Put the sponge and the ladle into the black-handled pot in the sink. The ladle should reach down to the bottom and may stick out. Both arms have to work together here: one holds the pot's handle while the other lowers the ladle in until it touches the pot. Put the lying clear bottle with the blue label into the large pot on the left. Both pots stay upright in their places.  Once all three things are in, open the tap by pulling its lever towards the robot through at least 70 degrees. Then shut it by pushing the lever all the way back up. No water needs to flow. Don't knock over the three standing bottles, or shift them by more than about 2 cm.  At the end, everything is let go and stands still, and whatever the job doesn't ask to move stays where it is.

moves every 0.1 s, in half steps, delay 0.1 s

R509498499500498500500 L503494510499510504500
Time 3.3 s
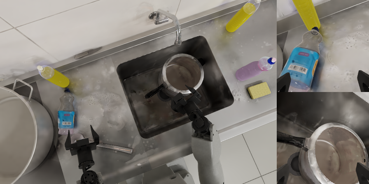C582 R551720283472561574571461559089e587731147 L438703241469536588593531520089e470726095

R517494500502494501500 L510488520497520508500
R528492499502490501500 L508478531495530513500
R537490498502490501500e518498498 L506470536494534517500
R542490496502488501500e522498497 L506470536493536519500
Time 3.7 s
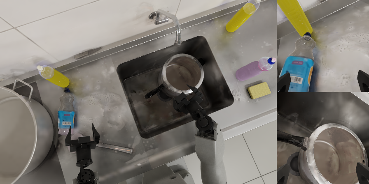C582 R556719284467561572567461563089e590731147 L440701246483538591593536502089e456723097

R544490495502488501500 L507472534491536520500
R545490493502486501500 L507476532488538521500
R551490495503486499500 L506478530488538521500
R551488495501484498500 L509480529487538523500
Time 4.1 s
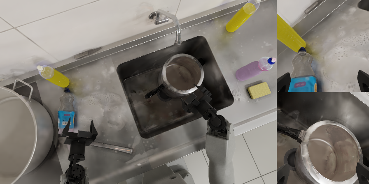C582 R563717283460560570563462568089e595731147 L441697251497542590587545482089e436717103

R549490494501484498500 L506482525486538527500e377430545
R553490496501484498500 L504482523483536528500e382424549
R553492494499486497500 L501484522483534528500e391420550
R555494494497484497500 L497484520483532528500e399418551
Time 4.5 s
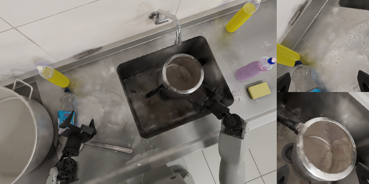C582 R573715282453559565555462574089e604730149 L443695255511552584573553457089e415706110

R557492495499484496500 L493484519485530529500
R559492496499484496500 L495484515485530529500
R558494493498484495500 L495486513485528529500
R558494493496484494500 L493488512483528530500
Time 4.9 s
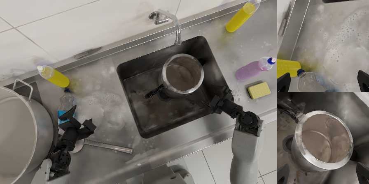C582 R584714280447561559546462580089e614728151 L444694258518564575552558438089e400692120

R558494493496486494500 L493488512482528532500e453440560
R558494493496486494500 L494490511481530534500e460444564
R558494493496486492500 L494490511481532536500e465448568
R560494494496486492500 L493490508477532539500e470452572
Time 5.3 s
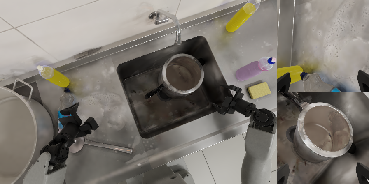C582 R595713279443565551536464586089e624725154 L444694259518574565533557425089e393683128

R558494493495486492500 L491490507477532541500e475458574
R558496491495486492500e579460505 L491490507476534542500e480462578
R558494491495484492500e589450500 L489492507475536544500e484466579
R565494492493484489500 L488492509475538544500e487468576
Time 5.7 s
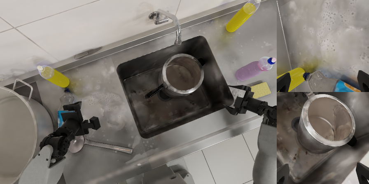C582 R606712277441568543526465590089e635720156 L443694259513584553511552415089e389678137

R562494493493486489500 L487492508476538542500e490468575
R556492497495486492500e577444505 L489492507479540541500e492468569
R555492494494486494500e587432500 L487492506479540539500e493468561
R564494493491484490500 L485492505483538536500e492468552
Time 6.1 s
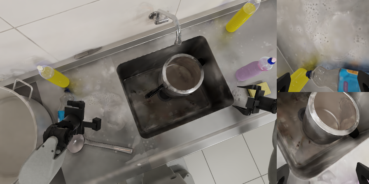C582 R617711275441573534515468594089e648712157 L442695259503592539482539410089e388674147

R567490497493484489500 L487492506486536533500
R557486501494484494500e572428513 L488494504488532528500
R553488500491484495500e577418511 L490498503487532523500
R562490499488484491500e577414517 L490506498486532522500e489464519
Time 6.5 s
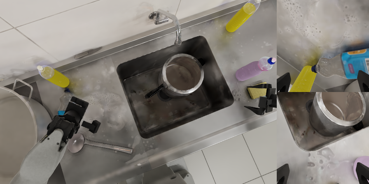C582 R628709275441577525504472596089e661701158 L438694259491595530454523414089e387669155

R562484505491484490500 L491506497488532521500e486456516
R548482509489484494500 L482498496489534524500e485456512
R543482509489484496500e545440535 L475488499492534523500
R541480515490488498500e545434535 L475496497490532522500
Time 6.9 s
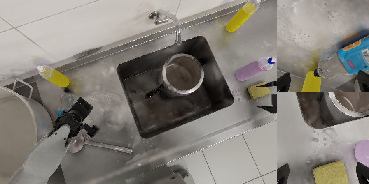C582 R640707275442581512493480598089e672688163 L437696259483595524433507426089e386664158

R539478516491488497500 L481508493488534521500
R531478520488488498500 L483514489487534519500e488464498
R526476522489488500500 L480510491488534517500e484454496
R525478526489488500500e528444551 L470498494489536519500e484454492
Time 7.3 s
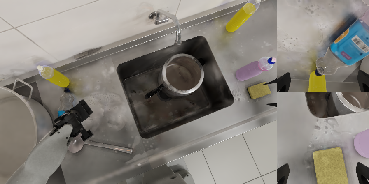C582 R647703277442582501485488598089e679678170 L434699257475595521418490444089e384660158

R524480528491488501500e527440548 L467488497491536518500
R524496522489488500500 L475498493492536516500
R523504519489490500500 L477510487490536516500
R511504510494496500500 L488516485490520509500e491468490
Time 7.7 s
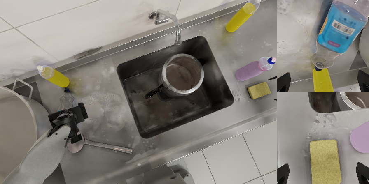C582 R653702282441580489477496597089e683670179 L427697256468592523408475471089e382653157

R505506508498498499500 L491508490494516506500e489460494
R502508507500496500500 L488496498495518507500e489460494
R502512507e507484511 L482484504499518508500
R502510507497498501500e505484510 L484492498497514508500
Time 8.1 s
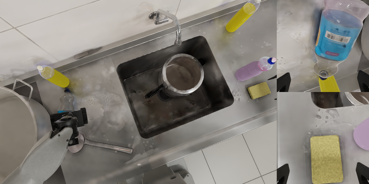C582 R654704282442580487476498597089e683668181 L426699255467592522406471481089e381649155

R501508504 L489506490494514504500
R501512503 L495514490492514504500e495472492
R499512502 L491510490496514505500e494466494
R499506502 L492500497499510504500e495472496
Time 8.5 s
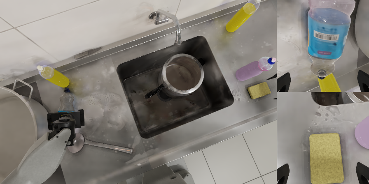C582 R654707282442580486475499597089e684667182 L424703253466592522406467493089e380646153

L492482504
R499498504 L497490501
R497498503 L501502496
R497496503 L504506495
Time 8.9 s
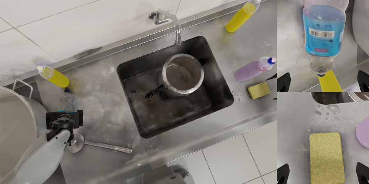C582 R654707283442580486475499597089e684667182 L423699255466591525406466493089e379643153

R499498502 L504506495
L501506496
L501504498
hold
hold
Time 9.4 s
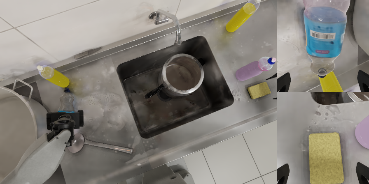C582 R654707283442580486475499597089e684667182 L423699254466591524406466494089e379644153

hold
R489514500 L494516500
R480530501 L485530501499502502500
R477542498 L478550503
R482540498 L475556504
R489524500 L482540502
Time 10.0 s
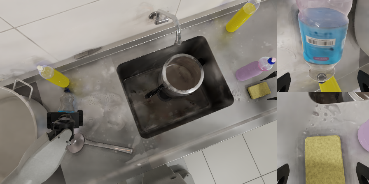C582 R651714283441579486476499597089e683667182 L420707255465590525407465495089e380646152

R491520501 L486532503498502499500
R493520502 L489528507
R493518502 L485524507e501498503
R496516499 L490522503e501496504
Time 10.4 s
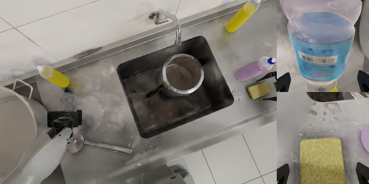C582 R649717283441579486476499597089e683668182 L418712256465591524406465496089e380648151

R496514499 L492516505
R497514501 L491504514
R497512501 L494504511
R498510499 L497508508
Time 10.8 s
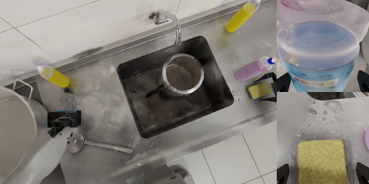C582 R648720283441579486475499597089e683668182 L416716255465591523407465496089e380648151

R500510500 L497510508
R498512499 L495510507
R500508500501498498460 L498506506500498500466
R502504501501498498460 L499502504500498500466
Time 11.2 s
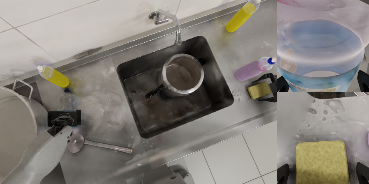C582 R647722282441580486475499597075e683668182 L415718256465591523407465496076e380648152

R501500503501500498470 L501498504503500499480
R502500501500500500490 L501498504503500499485
R502500501500500500492 L501498503500500500485
R502500501500500500492 L501500503500500500485
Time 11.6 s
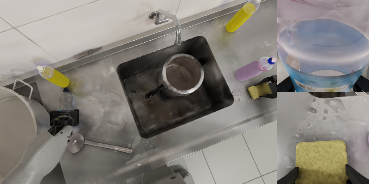C582 R647722283441580486474498597054e683668183 L415718257465591524407465496071e380648152

R500502500500500500492
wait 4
R499484497 L499490502
R495468496 L501478503
R484444492 L504466501
R471432485501502498490 L504452506503500499490
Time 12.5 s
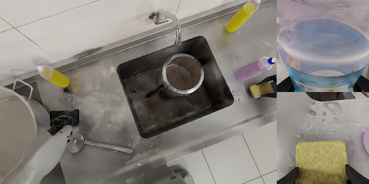C582 R647717283442580486475498597054e683668182 L415717256465591522406465496071e380648152

R455448471 L510444508
R443468462 L513442505
R450486463500500500490e490526469 L513454500
R450506467503502499490e488532468 L517458500
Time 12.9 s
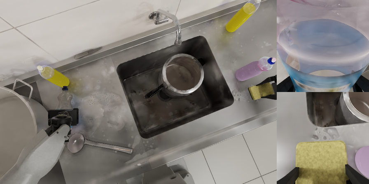C582 R638707279442581487475498597053e683669179 L418708257466591523406466495071e380645153

R443520471504504499490 L522460497502500501490
R434528470504504499490 L527456497
R456518475 L519468500
R455514488503502499490 L510462502504494499490
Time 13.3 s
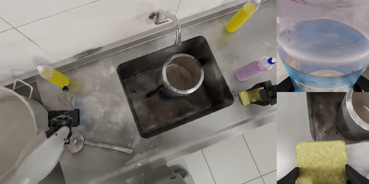C582 R627711274443582490477495597053e681674173 L421701256466591523406466495071e379642154

R444516497504506499490e487526495 L508454501507490498490
R424518492504504499490e484534498 L513442500510490497490
R447506494 L506456502508494501490
R451498506506504500490 L500460500507492498490
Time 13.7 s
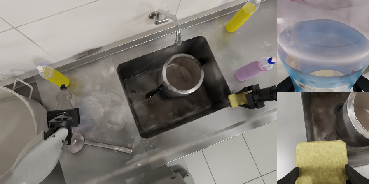C582 R615715271443582493479494598053e679678173 L424692257465590526406468488071e379640154

R441500515507506498490 L494458498507488498490
R421504512506506500490 L492450497510484497490
R449498507e490518516 L493458502509490499490e498474495
R454496515505502498490e488520521 L493458502507490498490e498472495
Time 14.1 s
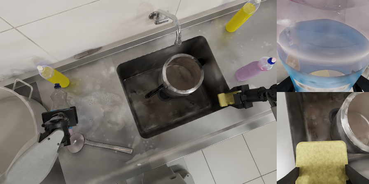C582 R605716273443582498484491598053e678680175 L423686256465590526407470479071e379637154

R442496524507504498490 L489450502507488498490
R423500523508506501490 L490438505512486496490
R452492515506502500490 L490458503509490499490
R458492523506498496490 L489452502506490496490
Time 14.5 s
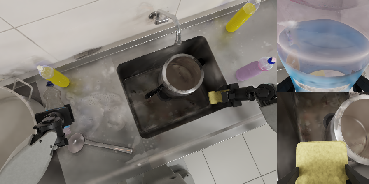C582 R594718276444583502487488598053e676682180 L421678257465589528409473470071e378633153

R447500530507498492490 L488440504505488491490
R454500528506498494490 L487446506506490494490
R465494532507494492490 L474434512508488496490
R462500535506492489490 L474438508503488491490e499466491
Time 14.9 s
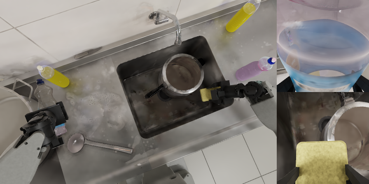C582 R585719280447585504485486598053e676680190 L419669257467590528410478463071e378630152

R462506535505490487490 L457446506502482488490e497468484
R473496539506492489490 L437446503503478491490
R485490535506496494490 L455466501502484494490
R486494533507494492490 L451488495499482496490
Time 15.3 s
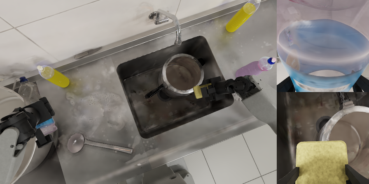C582 R579721285452588502478486596053e675676201 L411660258470592525413485452071e378625150

R487502525503492491490 L441500492498478493490
R487504519503492492490 L453500494498484495490
R487494531505492491490 L448504490498484495490
R488496532505492491490 L440508489496480494490
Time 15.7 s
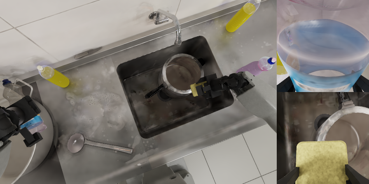C582 R576723288457590501473486595053e673675208 L402659258470593521419487442071e378625147

R487500523503492492490 L452508491497484497490
R491492520 L477504494498492499490
R490496522502494494490 L469508491499488497490
R493504514500492494490 L472508494499490497490
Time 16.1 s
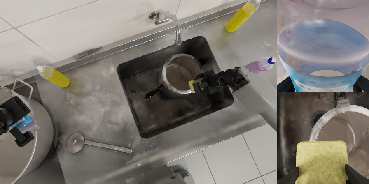C582 R575723292463593501467486593053e670676214 L394660256471594517425489435071e377626145

R486508522501490492490 L454512492497484497490
R488500521502492494490 L465510491497488497490
R485502531503488491490 L451516489497482497490
R484506537503482486490 L439522486495478496490
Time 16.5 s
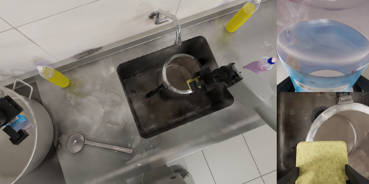C582 R574726295468595498461488591053e666679218 L387661256471595513431489429071e377626144

R486506533504486489490 L451520489495484496490
R479506539504484489490 L449526488495484496490
R483514541502480484490 L447532489497482497490
R485512535502486488490e467500543 L454526492497484497490
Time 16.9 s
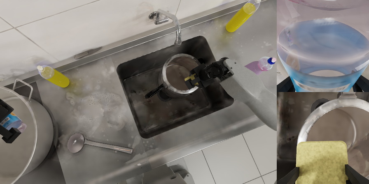C582 R572729300479598496449493586053e660682225 L377665254472596507440488421071e377628143

R477516539504484489490e465498545 L459538489496486499490
R488524545502480482490 L458546491497484497490
R494516547503486486490 L465538491499488497490
R479522535503488492490 L477538494498494499490
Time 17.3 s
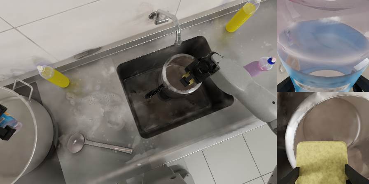C582 R570736308492600495438499578053e652683233 L367674252474597501449488415071e377629143

R485534524501486492490e475498529 L486534497498496499490
R496546522500490489490e480492527 L486532497
R494530523502492494490 L488526498
R493506525503494497490 L494518498500498500490
